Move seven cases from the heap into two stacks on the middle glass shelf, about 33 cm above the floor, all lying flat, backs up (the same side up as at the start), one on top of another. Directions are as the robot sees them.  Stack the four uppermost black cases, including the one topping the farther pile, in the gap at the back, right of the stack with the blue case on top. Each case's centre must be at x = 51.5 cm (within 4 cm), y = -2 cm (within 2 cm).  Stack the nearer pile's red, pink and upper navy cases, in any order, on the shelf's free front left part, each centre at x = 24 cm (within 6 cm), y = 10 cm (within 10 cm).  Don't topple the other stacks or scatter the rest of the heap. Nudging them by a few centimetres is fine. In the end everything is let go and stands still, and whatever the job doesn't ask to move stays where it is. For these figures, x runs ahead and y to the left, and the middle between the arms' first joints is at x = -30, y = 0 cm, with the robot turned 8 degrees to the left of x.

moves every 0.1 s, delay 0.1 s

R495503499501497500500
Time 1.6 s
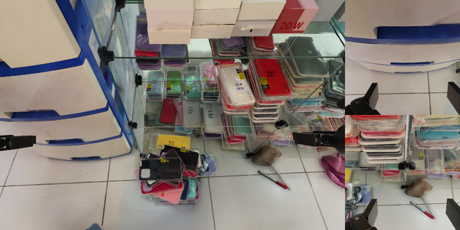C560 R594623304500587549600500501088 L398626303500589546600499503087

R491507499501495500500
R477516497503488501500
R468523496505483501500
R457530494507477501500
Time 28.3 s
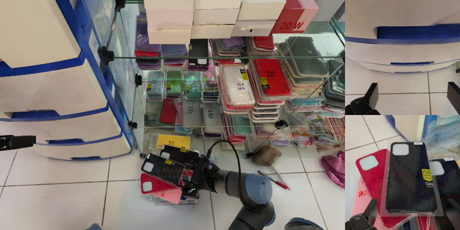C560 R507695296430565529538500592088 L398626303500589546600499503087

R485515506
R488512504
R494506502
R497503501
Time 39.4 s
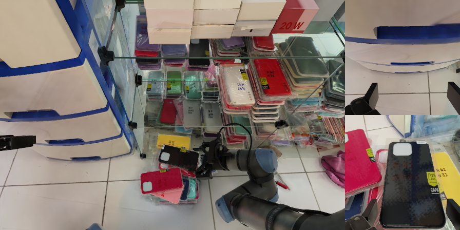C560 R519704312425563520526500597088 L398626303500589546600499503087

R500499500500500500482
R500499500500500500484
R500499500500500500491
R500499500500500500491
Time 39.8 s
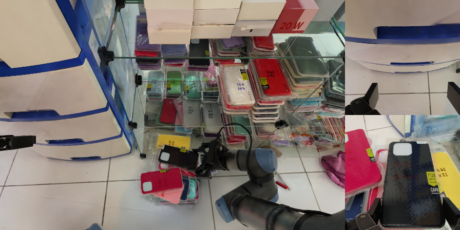C560 R519704312425563520526500597080 L398626303500589546600499503087

R500500500500500500491
R500500501
R499492500
R499486499
R498472489501502501490
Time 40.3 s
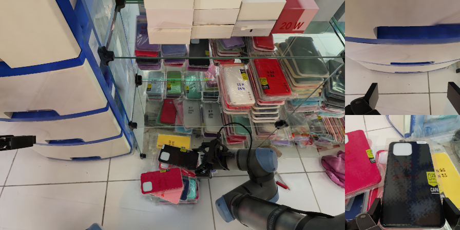C560 R519702312425563520526500597080 L398626303500589546600499503087

R498464481501505502490
R496451470501508502490
R495444466500509502490
R494437465500510502490
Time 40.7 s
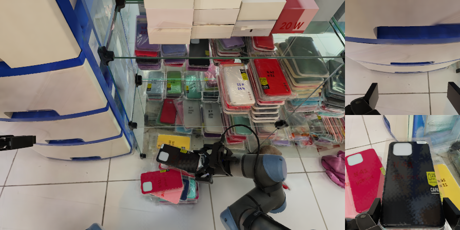C560 R517688304425561526532500595080 L398626303500589546600499503087

R493435467500510501490
R492433473501510500490
R491432478501510500490
R492432489500512501490
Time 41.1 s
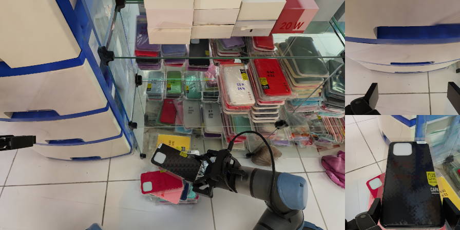C560 R514664293429560536544500590080 L398626303500589546600499503087

R492434497500515501490
R494444512500521500490
R496453521500525500490
R500467534500531500490
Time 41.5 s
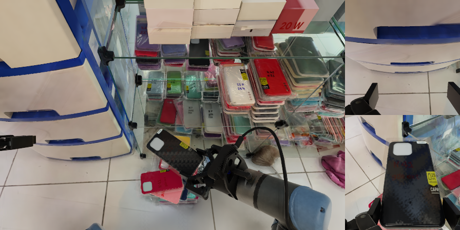C560 R512641294438560550563500578080 L398626303500589546600499503087

R502474539500533500490
R503483545500535500490
R504486547499535500490
R507492551499534500490
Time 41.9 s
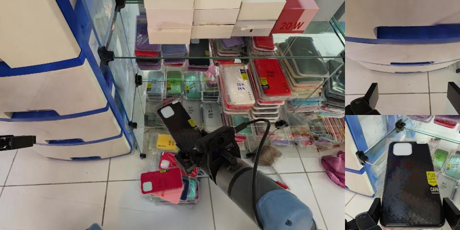C560 R513631309464560572589500545080 L398626303500589546600499503087

R510495553499532499490
R515500558500527499490
R517501561500524500490
R516503561500518500490
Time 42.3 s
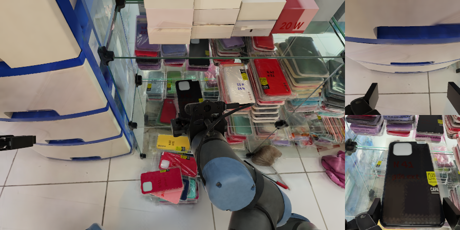C560 R518630329495561579600500507080 L398626303500589546600499503087

R512502558500513500490
R508502542500506500490
R504501529
R501501512
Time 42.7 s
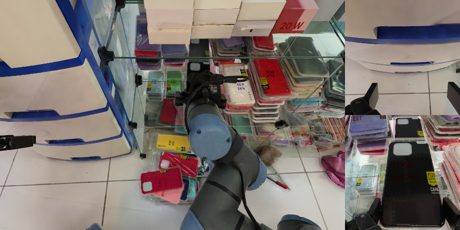C560 R523630347506560579600500492080 L398626303500589546600499503087

R500501505
hold
hold
R501501507
R502501514
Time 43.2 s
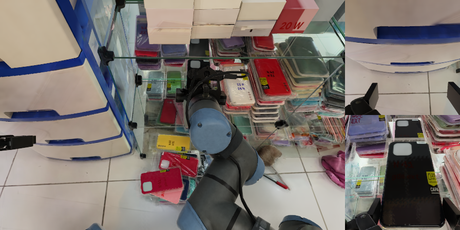C560 R523630350506561579600500492080 L398626303500589546600499503087

R503501531
R504502542500501500490
R504502549
R504503547
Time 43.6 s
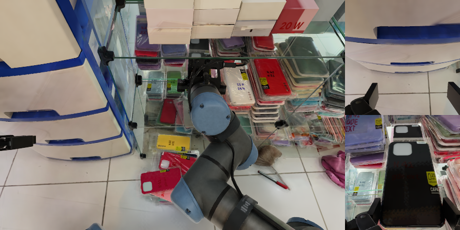C560 R525631361507560579600500491080 L398626303500589546600499503087

R503503543
R503504539
R502503536500499499490
R502503535
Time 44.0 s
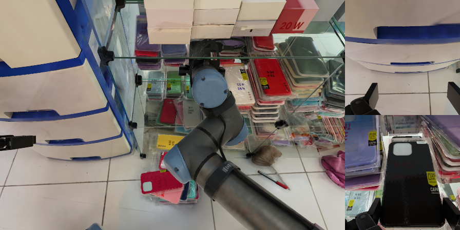C560 R527631377507560579600500491080 L398626303500589546600499503087

R502504534500498500490
R503505533
R502507524
R501509516
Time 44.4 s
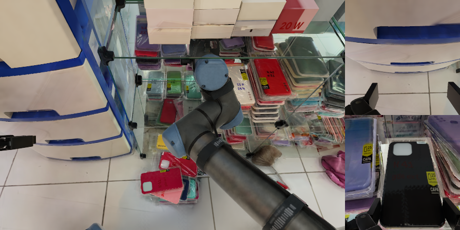C560 R528633389505560580600500493080 L398626303500589546600499503087

R500507506500500499514
R500504503500500500508
R500501500500500500508
hold
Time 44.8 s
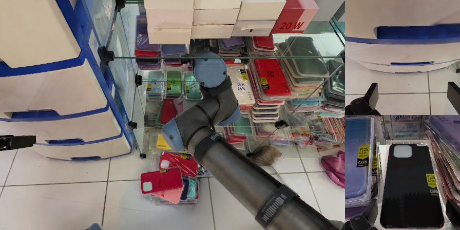C560 R528635391506560580600500493088 L398626303500589546600499503087

hold
hold
R500498493
R500496486
R497491468
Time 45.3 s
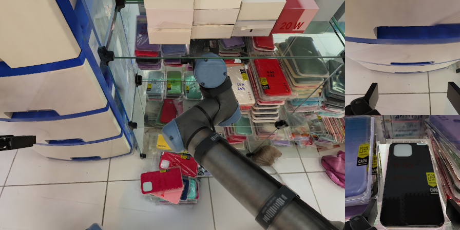C560 R528635390506561579600500493088 L398626303500589546600499503087

R496489457
R492491439
R491494431
R489496424
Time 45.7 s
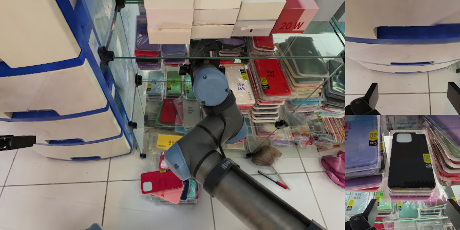C560 R526632373506561579600500493088 L398626303500589546600499503087

R489496425
R487500426500496500500
R486503428499492500500
R484511432497485500500
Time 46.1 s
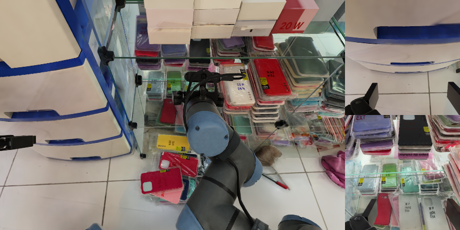C560 R520631345504561579600499496088 L398626303500589546600499503087

R482516436497481500500
R485525443496475500500
R488529447497473500500
R492535455497470499500
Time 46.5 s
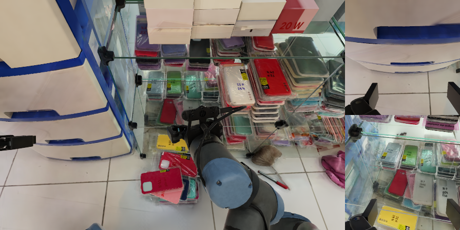C560 R514639323484564575598500522088 L398626303500589546600499503087

R492539460497468498500
R493542468497466498500
R493544472497465498500
R493546477497465498500
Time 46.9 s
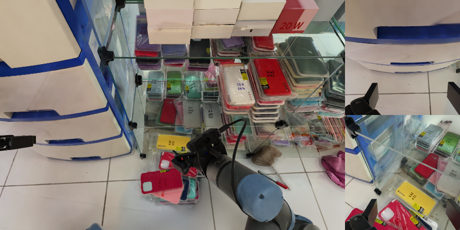C560 R511653308456568559580500559088 L398626303500589546600499503087

R494548479497465497500
R494548482498465497500
R495548482499465497500
R495549484499465497500
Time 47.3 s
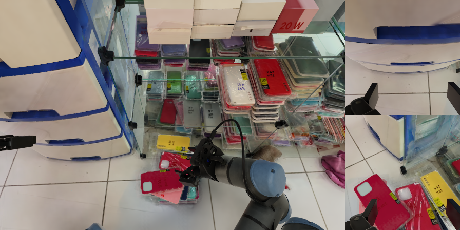C560 R508671301437571532546500589088 L398626303500589546600499503087

R496549484499465496500
R495544486500468497500
R496540487500470497500
R497529491500479498500
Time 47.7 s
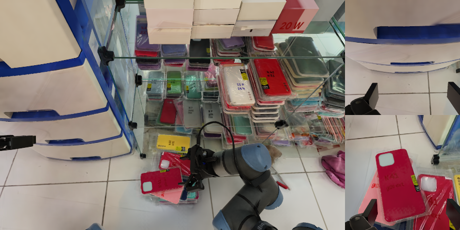C560 R506688295433574503504500600088 L398626303500589546600499503087

R498519495500486498500
R499508498500494499500
R499503500
hold
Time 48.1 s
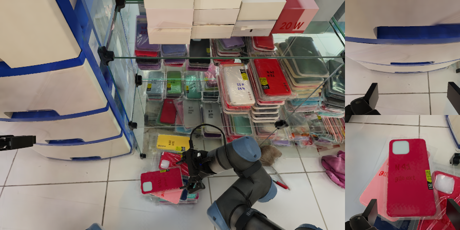C560 R505695293435576492487500599088 L398626303500589546600499503087

hold
hold
R497504500
R494508499
R490515498500499501500
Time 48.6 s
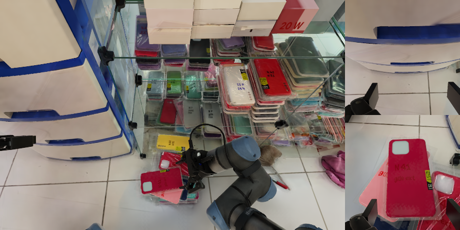C560 R505696293435575491487500599088 L398626303500589546600499503087

R487519498
R487519498
R489515498
R492511498
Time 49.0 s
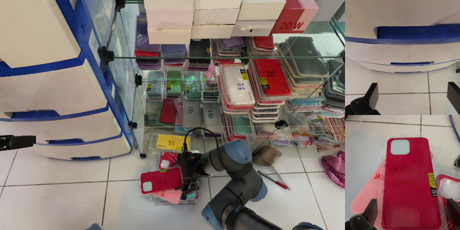C560 R500702293434575491486500599088 L398626303500589546600499503087

R493510498
R496506499
R499503499
R500500500500499500482
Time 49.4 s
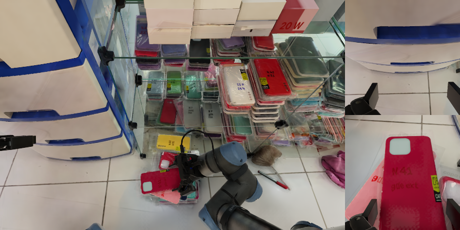C560 R498705292434575491486500599088 L398626303500589546600499503087

R500499500500499500482
R500499500500500500484
R500499500500500500491
R500499500500500500491
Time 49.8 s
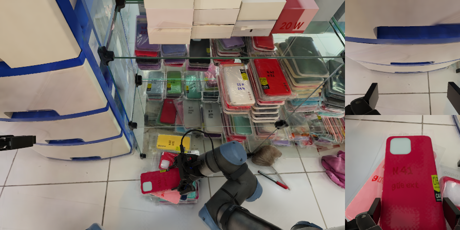C560 R498705292435575491486500599080 L398626303500589546600499503087

R500499500500500500491
hold
hold
R500493499
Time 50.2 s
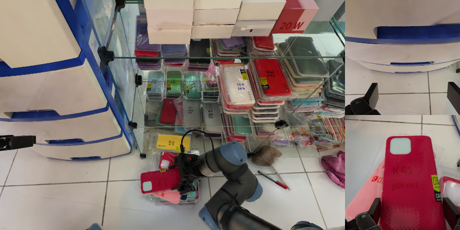C560 R498704292434575491486500599080 L398626303500589546600499503087

R500486499
R503468499500505501490
R506456499500510501490
R510442497500516501490
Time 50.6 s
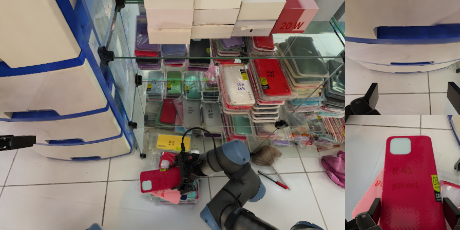C560 R499697292434575493490500599080 L398626303500589546600499503087

R511438496500519501490
R513435496500521501490
R513437496500522501490
R513437498500523501490
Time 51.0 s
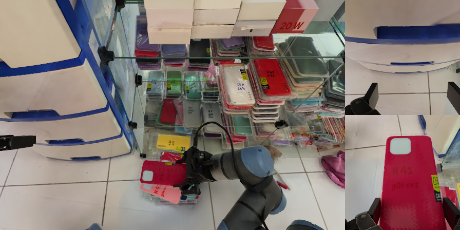C560 R503674291433574509514500599080 L398626303500589546600499503087

R513437499500523501490
R513439504500525500490
R512441507500526500490
R509451517500528500490
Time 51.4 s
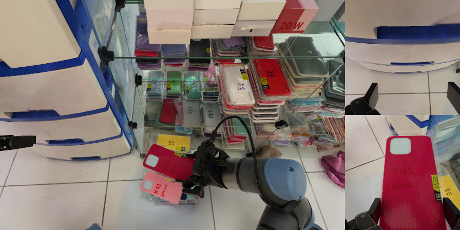C560 R508652291439574529543500590080 L398626303500589546600499503087

R507459524500528500490
R500476539500528500490
R495485547500527500490
R485498552500520499490
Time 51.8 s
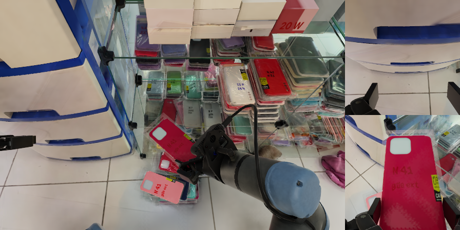C560 R510638301453574549572500569080 L398626303500589546600499503087

R480499550500514500490
R481502538499506500490
R486501526499503500490
R493501510
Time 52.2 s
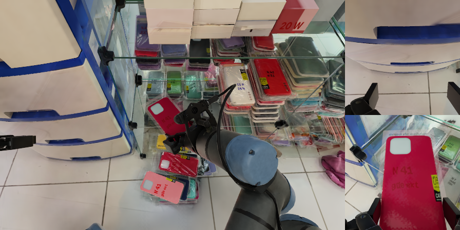C560 R505638318462574555583500557080 L398626303500589546600499503087

R497500504
hold
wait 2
R498501504500503500490
R497502508500505500490
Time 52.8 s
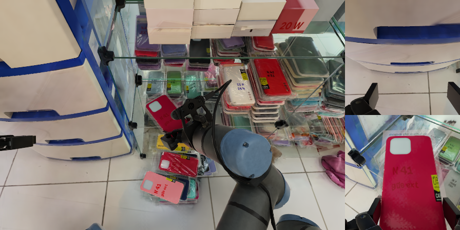C560 R504638320463574555583500556080 L398626303500589546600499503087

R493504517501511500490
R490505524501515500490
R487506529501519501490
R486507530500520501490
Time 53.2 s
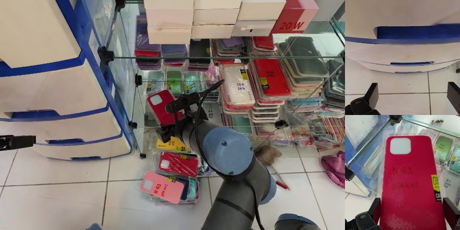C560 R501639326471574561590499543080 L398626303500589546600499503087

R488508526500518500490
R490508523500515500490
R494510514500508500490
R496511509500504500490
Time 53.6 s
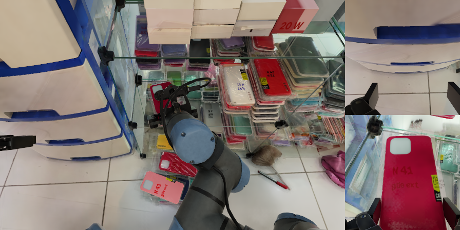C560 R498642335484574566597500523080 L398626303500589546600499503087

R499508503500501500514
R500505502500501500508
R500502500500500500508
hold
